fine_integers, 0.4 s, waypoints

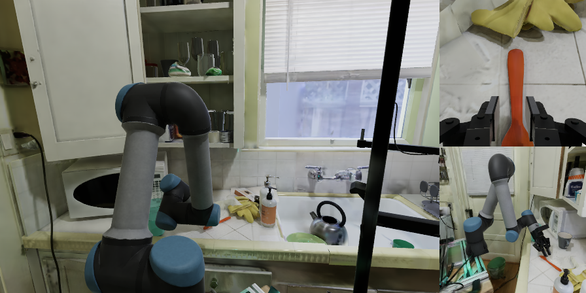R 365 -316 55, 6 -69 -72, -100 -9 0, 24. Camera -412 160 573, 81 -55 -22, -56 -83 -2
36489,-31586,5508,18595,-17075,7473,2396

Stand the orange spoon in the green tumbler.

36086,-32616,2706,18798,-16416,7721,2412
